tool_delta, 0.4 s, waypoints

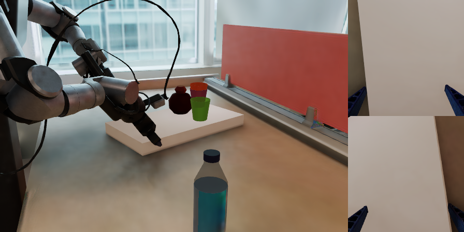R -80 422 1096, 36 68 64, 57 38 -73, 103. L -175 426 1253, 55 83 -4, 50 -37 -78, 103. Camera 467, 0 31 95, 100 1 0

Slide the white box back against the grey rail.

R501473513501501504499 L523500503495501502499
